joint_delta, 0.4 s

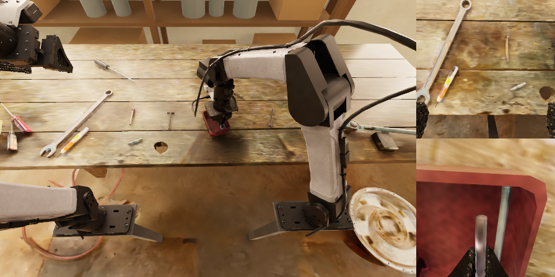R joints 37 126 96 -61 0 18, 331 -59 19, -1 -1 -100, 32 -95 0, 10. L joints 12 77 98 -85 6 11, 274 352 300, 45 -1 -89, 0 -100 1, 94. Camera -83 1 556, 54 -2 -84, -2 -100 1

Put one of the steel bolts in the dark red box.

R500493503489500500515 L400518438542465434441
